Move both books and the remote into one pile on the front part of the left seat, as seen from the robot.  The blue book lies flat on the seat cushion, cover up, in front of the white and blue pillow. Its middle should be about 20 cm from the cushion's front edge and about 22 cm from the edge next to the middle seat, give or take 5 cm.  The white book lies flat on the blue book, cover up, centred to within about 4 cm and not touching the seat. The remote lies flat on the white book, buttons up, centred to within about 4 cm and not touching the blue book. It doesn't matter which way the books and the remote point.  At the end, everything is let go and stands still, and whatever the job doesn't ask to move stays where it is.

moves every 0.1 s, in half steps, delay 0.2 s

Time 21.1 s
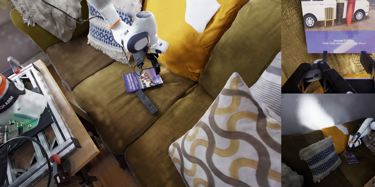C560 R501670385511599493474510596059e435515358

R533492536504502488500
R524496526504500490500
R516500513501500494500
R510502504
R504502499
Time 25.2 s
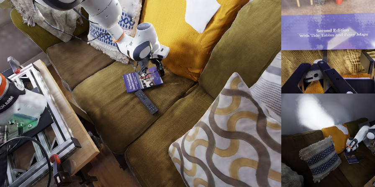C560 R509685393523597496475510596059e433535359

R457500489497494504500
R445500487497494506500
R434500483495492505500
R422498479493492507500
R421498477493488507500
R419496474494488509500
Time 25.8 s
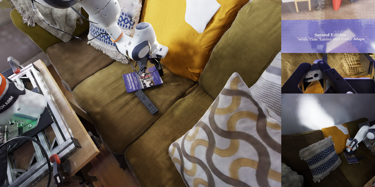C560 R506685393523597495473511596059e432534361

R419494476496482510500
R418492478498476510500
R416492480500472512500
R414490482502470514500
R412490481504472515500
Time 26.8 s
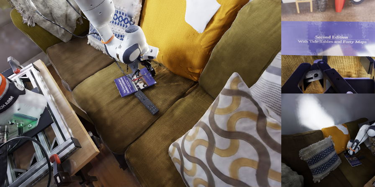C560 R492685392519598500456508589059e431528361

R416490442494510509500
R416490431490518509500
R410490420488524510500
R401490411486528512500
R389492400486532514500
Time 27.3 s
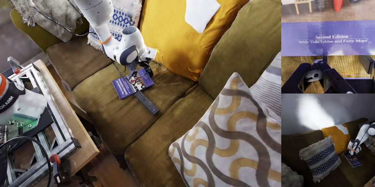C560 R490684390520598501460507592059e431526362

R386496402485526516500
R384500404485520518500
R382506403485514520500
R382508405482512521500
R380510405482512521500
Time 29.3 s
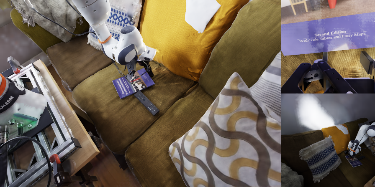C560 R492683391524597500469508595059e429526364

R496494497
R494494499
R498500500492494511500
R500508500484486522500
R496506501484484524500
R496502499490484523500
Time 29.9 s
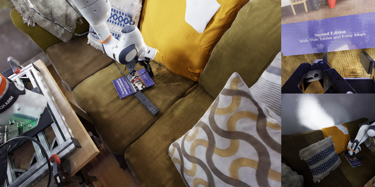C560 R491684390520598496468510594059e429526364

R490504498497486516500
R483504495500488512500
R486502498503492509500
R482502499503492507500
R478502496503492505500
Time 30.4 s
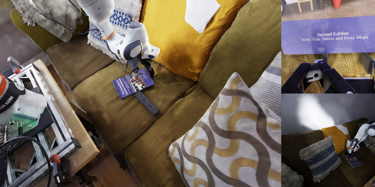C560 R491685389513599492463513592059e431526362

R476502496503494505500
R473500493503494505500
R467500492503494505500
R467500492505494505500
R467500492503494507500
R467500492503494507500
R467500490503496507500
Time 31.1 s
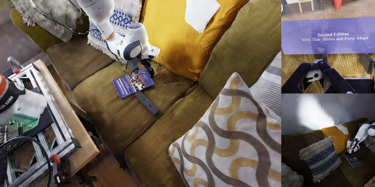C560 R490685389513599492462512592059e431526362

R467500490503496507500
R467500490503496507500
R469500491503496507500
R471500491501498506500
R473500490
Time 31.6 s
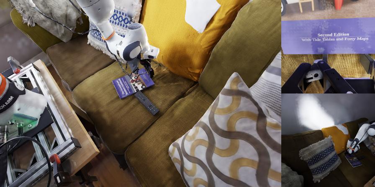C560 R490685390513599494460511591059e431526362

R473500490
R475500490
R475500490
R475500490
R475500490
R475500490
R476500488
R476500488
R476500488
R476500488
R470502497501496506500
R465502504505490507500
R462502512507486509500
R459504515509484510500
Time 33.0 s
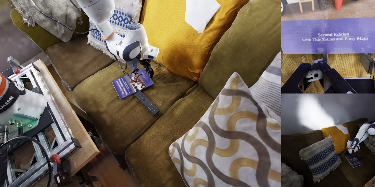C560 R489685390512599495458510590059e432526361

R457504517509484510500
R455504517509482508500
R455504517507482507500
R455504515507480507500
R455502513505480507500
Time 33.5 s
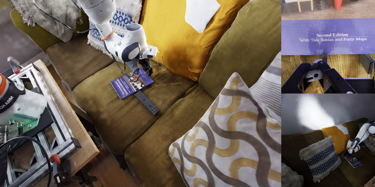C560 R485685395509600501448504585059e435525358

R456502509505482507500
R458500507503482507500
R459500505503482505500
R468500499501486504500
R470500497501486504500
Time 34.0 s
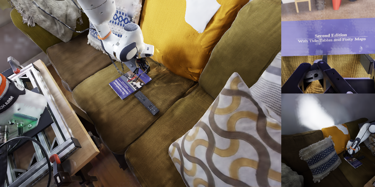C560 R479685399506600505438500578059e436525357

R473500493501488504500
R473500493502488502500
R471500489500488502500
R470500487500488502500
R468500485499490504500
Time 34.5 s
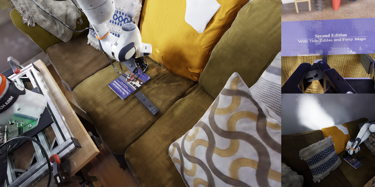C560 R476685401505600507432498574059e436524357

R472500483499492504500
R479500480
R484500477
R486500475
R486500475
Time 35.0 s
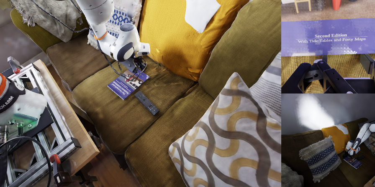C560 R473685402504600508429497571059e436524357

R488500476
R488500476
R488500476
R488500476
R488500476
R488500476
R488500476
R488500476
R488500476
R494498485
R499496494498500502500
R506496503
R510494512500500500500
R511456510500500500490
R511416508500500500490
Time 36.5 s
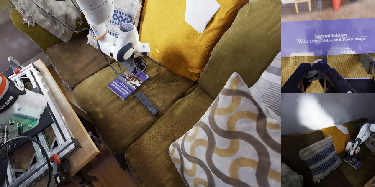C560 R473685402504600509429497570059e436522356

R506406479497502504481
R502404450495502507488
R495418430492504509490
R490438413492504511489
R487452407490504511490
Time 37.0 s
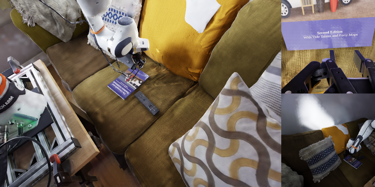C560 R472674397501600507430495572035e438512354

R485462404490504511493
R493470430493502507500
R493470432495502507490
R495470430494502509490
R493468420492502511493
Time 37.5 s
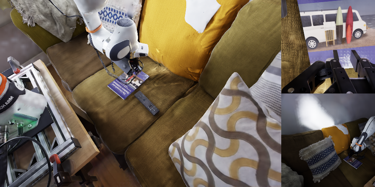C560 R467670382495600503433495574024e441504347

R502470438495502507500
R503470434495502507490
R500470429495504507490
R497470418492504509493
R503472436495502507500
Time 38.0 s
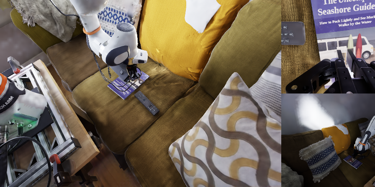C560 R463668368488599499435493575006e443500341

R505482434495502505493
R506490428495502505493
R506498428493502505495
R511516433
R519528444
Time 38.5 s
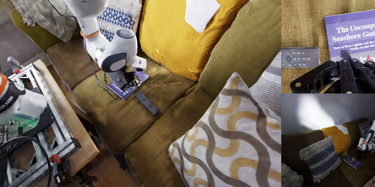C560 R458667354482598496437492577000e445497335

R523538457
R527536472
R531540487
R539540498503500492500
R544542503503500492500
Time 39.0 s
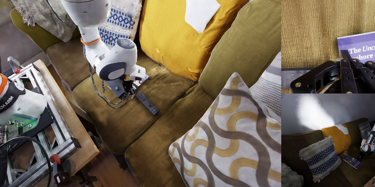C560 R455670346479597493438492578000e448500332

R546540504503500492500
R546534504501500492500
R544532503501500492500
R544532503502500490500
R544536503502500490500
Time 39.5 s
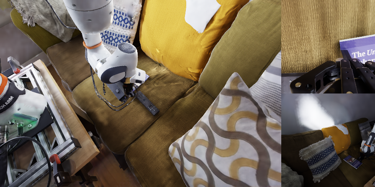C560 R455674345478597494438491578000e449503332

R544538503502498490500
R544536503502498490500
R544536503502498490500
R544534503502500490500
R544534503502500490500
R544534503502500490500
R544534503502500490500
R544534503502500490500
R544534503502500490500
R544534503502500490500
R544534503502500490500
R544534503502500490500
R544534503502500490500
R544534503502500490500
R500500500500500500500
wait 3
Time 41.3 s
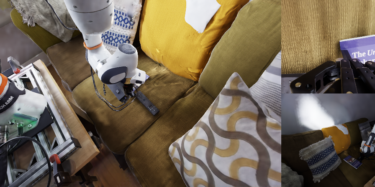C560 R455675345478597494438491578000e449504332

R508502499
R508504499
R508504499
R510494500
R514486500
R522486500501500496500
R529486499
R535488498501500494500
R533488497501500494500
R537490498501500492500
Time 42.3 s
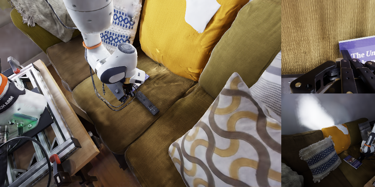C560 R455674345478597494438491578000e449503332

R539492498501498492500
R543492499502498490500
R545492499502498490500
R540494501501498492500
R534494502501498492500
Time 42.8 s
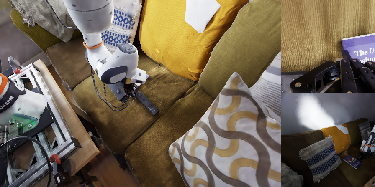C560 R457674345480598494438492578000e449503331

R530494501501498494500
R528494501501498494500
R528494501501498494500
R528494501501498494500
R524494502
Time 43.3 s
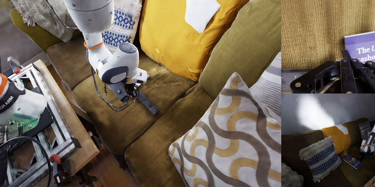C560 R459674345481598494438492578000e449503331

R516496501
R506498501
hold
hold
hold
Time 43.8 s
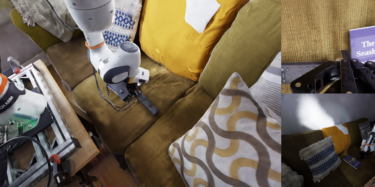C560 R461673345483598495437493578000e449503331

R498512502
R496522501
R496528501
R498534502
R500538502
R502538502
R502536502
R502536502
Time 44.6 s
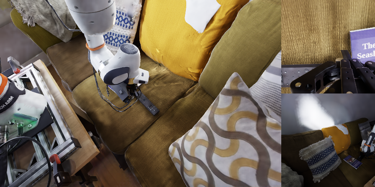C560 R461676345483598495437493578000e449505331

R502532502
R504526503
R504522503
R502520502
R500520502
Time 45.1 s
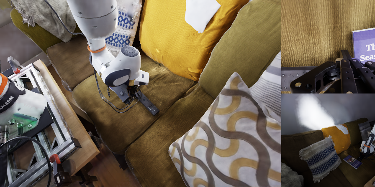C560 R461678345483598495437493578000e450507332

R498520502
R498520502
R500518502
R500518502
R500518502
R500518502
R500518502
R500518502
R500516502
R500516502
R500516502
R500516502
R496510510
R495502515
R495504528
R493506539
R490508549
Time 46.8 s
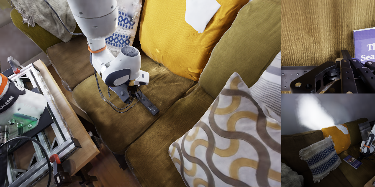C560 R461678345483598494437494577000e449508333

R486510559
R479512565
R472514570502506502500
R468512560500508502500
R470508548500508502500
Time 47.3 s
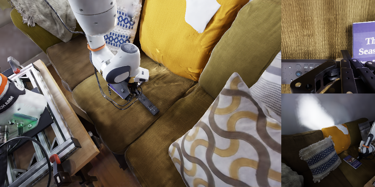C560 R460679352484599494434494575000e448508336

R473504542500510502500
R473502542500510502500
R469504541500510502500
R464504547500508502500
R462504548502508502500
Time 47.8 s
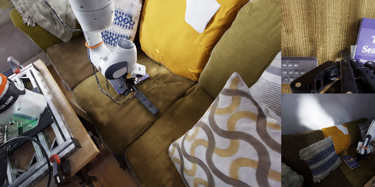C560 R457680357484599494435494576000e446509341

R459504550502508502500
R460504548502508502500
R466504537502508502500
R471504530500508502500
R473502526502508502500
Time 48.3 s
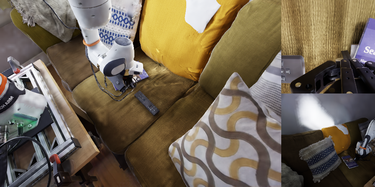C560 R453680362484599494434494575000e444509344

R473502528502510502500
R471502530502510502500
R473502528502508502500
R475502526502508502500
R478502523502508502500
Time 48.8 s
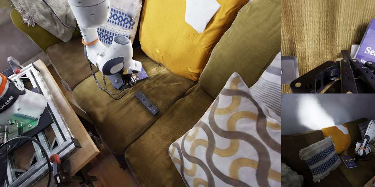C560 R452680364484599494435494575000e443510346

R478502521502508502500
R481502519502508502500
R481502517502510502500
R483502515502508502500
R486502512
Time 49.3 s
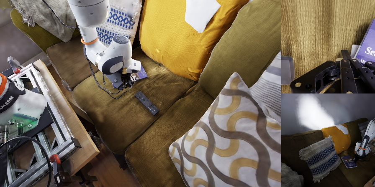C560 R451680365484598494436494576000e443510346

R491502507
R493502503
R496502499
hold
hold
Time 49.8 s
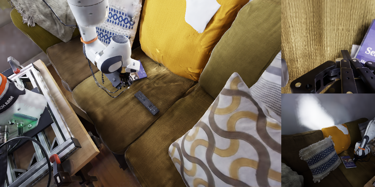C560 R449680367483598495438493578000e442510347

R501500496
R501498496
R501498496
R501498496
R501498496
R501498496
R501498496
R510476491
R518452487
R529420499500502498514
R540390513500502498506
R553402535501504492515
R562424553502506490507
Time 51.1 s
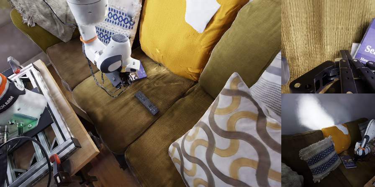C560 R451676368484599496438493578011e442507346

R558452552502508488509
R560476556500510486511
R565492563500510486510
R568498564501510484507
R576506567501510482511
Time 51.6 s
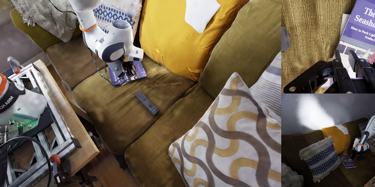C560 R460668379490600501441494581028e439501347

R582512568501510482511
R580514566501510482509
R584514569503510482511
R584514569503510482510
R580512566503510482510
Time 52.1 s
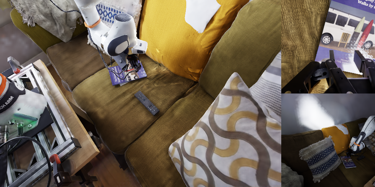C560 R469669392499600504446496584039e436505353

R567508548501508484500
R560508540500506486511
R555506535500506488511
R553502533500506488508
R552500531500504490500
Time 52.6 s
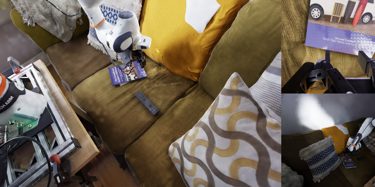C560 R477671401506600506449498586060e434511358

R546500526500504490500
R543498523499504492500
R539498519499504492500
R539498519497502491500
R540496517497502491500
